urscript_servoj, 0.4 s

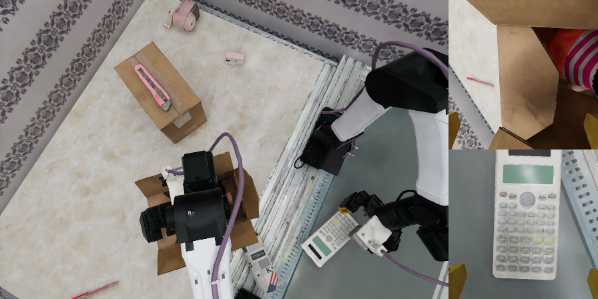R joints 143 84 51 -50 24 74, -163 -96 76, 17 39 -90, 92 -39 1, 92. L joints -50 103 98 -85 -32 -8, 270 99 200, 42 35 -84, -58 -61 -54, 92. Camera 171 6 767, 11 -17 -98, -89 -46 -2
servoj([2.4944, 1.4665, 0.8827, -0.8733, 0.4194, 1.2941]) # right
rq_move(4) # right
servoj([-0.8724, 1.8058, 1.7065, -1.4880, -0.5633, -0.1412]) # left
rq_move(2) # left

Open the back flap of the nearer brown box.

rq_move(2) # right
servoj([-0.8577, 1.7838, 1.5615, -1.3500, -0.6021, -0.1266]) # left
rq_move(1) # left
